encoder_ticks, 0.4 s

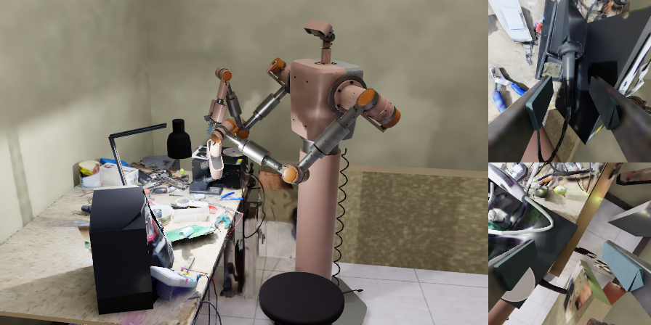R joints 130 -71 -79 -121 24 146 4, 370 -418 196, 28 1 -96, -2 -100 -2, 78. L joints -126 -106 140 -75 -47 79 -52, 452 -121 110, -13 -64 -75, -6 -75 65, 41. Camera 993 1736 861, -32 -88 -34, -94 35 0
3526,1235,1145,667,2322,3714,2096,78,610,840,3638,1200,1508,2948,1455,41

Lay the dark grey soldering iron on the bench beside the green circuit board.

3526,1235,1145,667,2322,3714,2096,78,603,841,3704,1263,1481,2859,1454,42
